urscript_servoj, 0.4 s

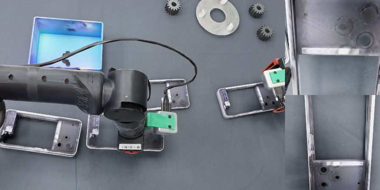R joints 23 125 -61 -13 -72 -29, 370 -265 79, -2 19 -98, 100 7 0, 93. L joints -17 147 -49 26 83 -2, 290 103 74, -3 -18 -98, -99 11 1, 80. Camera 163 197 696, 31 -19 -93, -9 -98 17
servoj([0.3958, 2.1856, -1.0656, -0.2214, -1.2589, -0.5147]) # right
rq_move(3) # right
servoj([-0.3024, 2.5658, -0.8479, 0.4460, 1.4493, -0.0280]) # left
rq_move(37) # left

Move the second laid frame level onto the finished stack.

rq_move(0) # right
servoj([-0.3147, 2.2609, -0.7910, 0.3934, 1.3536, 0.2747]) # left
rq_move(70) # left
